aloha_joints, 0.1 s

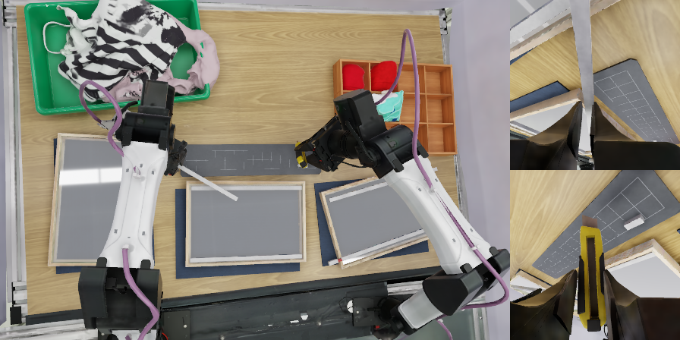R joints 25 121 106 -61 -6 74, 395 -60 95, 16 21 -97, -73 -63 -26, 28. L joints -6 119 97 -69 0 -65, 373 233 59, -4 0 -100, 86 -51 -4, 9. Camera 304 199 864, 7 -18 -98, -2 -98 18
[-0.106, 2.085, 1.692, -1.203, 0.008, -1.134, 0.09, 0.445, 2.115, 1.856, -1.057, -0.106, 1.299, 0.29]

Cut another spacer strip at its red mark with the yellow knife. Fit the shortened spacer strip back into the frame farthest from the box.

[0.049, 2.033, 1.677, -1.249, 0.008, -0.508, 0.00, 0.566, 2.067, 1.771, -0.732, 0.223, 0.982, 0.00]
